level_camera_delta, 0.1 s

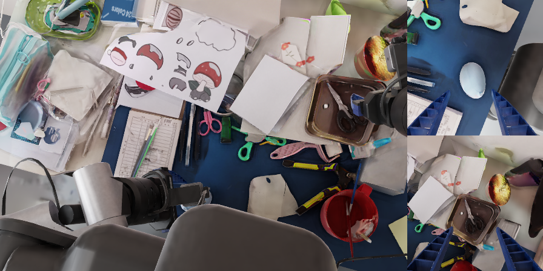R 324 923 242, -7 91 42, 99 0 17, 73. L -44 1105 58, 48 88 6, 17 -2 -99, 68. Camera 1152, 0 98 18, 100 0 0

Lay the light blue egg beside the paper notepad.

R500500500500500500499 L472474534500500507501
